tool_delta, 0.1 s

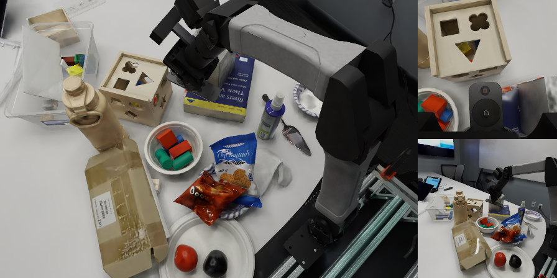R -34 539 427, -46 85 26, 47 -1 88, 43. Camera 701, 0 89 45, 100 0 0

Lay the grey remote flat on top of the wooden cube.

R539489501502503502488
